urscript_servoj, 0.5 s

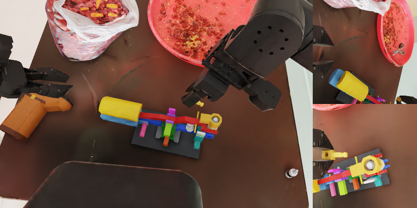R joints -89 -45 71 -108 72 -89 22, 416 -103 202, 21 28 -94, -89 44 -7, 20. L joints -91 91 -99 -117 62 24 -35, 438 249 178, 37 -65 -67, -87 -50 0, 30. Camera 73 -45 819, 45 4 -89, 9 -100 0
servoj([-1.5468, -0.7772, 1.2332, -1.8788, 1.2604, -1.5549, 0.3913]) # right
rq_move(208) # right
servoj([-1.5902, 1.5823, -1.7333, -2.0420, 1.0748, 0.4150, -0.6167]) # left
rq_move(183) # left

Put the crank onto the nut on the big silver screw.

servoj([-1.7255, -0.6506, 1.4434, -1.9766, 1.7646, -1.4705, -0.2893]) # right
rq_move(236) # right
rq_move(182) # left
